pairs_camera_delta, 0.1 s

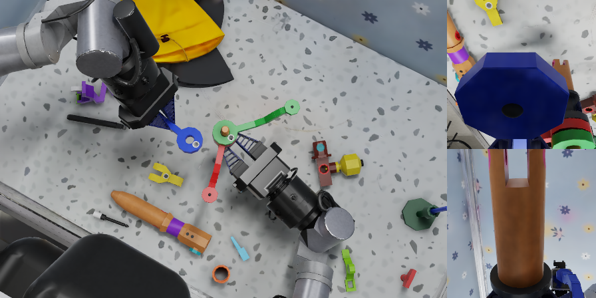R -2 -27 1170, -72 -69 12, -70 70 -13, 22. L -104 -49 1087, 25 42 88, 63 -75 18, 12. Camera 1317, 0 -18 -98

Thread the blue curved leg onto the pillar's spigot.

R: position x=+0 y=+0 z=+0 grip=-22 | L: position x=+23 y=+3 z=-12 rotation rx=+1.7 ry=-0.4 rz=+2.3 grip=-12
